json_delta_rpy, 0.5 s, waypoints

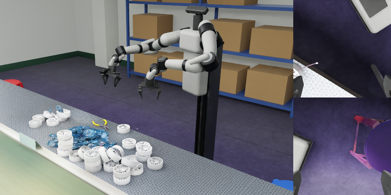R 442 -433 157, 24 10 -97, 42 -91 1, 89. L 383 8 181, -7 -11 -99, -83 56 0, 90. Base. Camera 1317 1498 824, -49 -80 -34, -85 52 0

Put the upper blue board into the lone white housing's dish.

{"right": {"position": {"x": 0.0, "y": 0.1, "z": 0.1}, "rotation": {"roll": -0.1, "pitch": 0.0, "yaw": 0.0}}, "left": {"position": {"x": 0.3, "y": 0.0, "z": 0.2}, "rotation": {"roll": 0.0, "pitch": 0.0, "yaw": 0.1}}, "base": {"forward": 24.6, "left": -1.4, "turn_left": 0.8}}
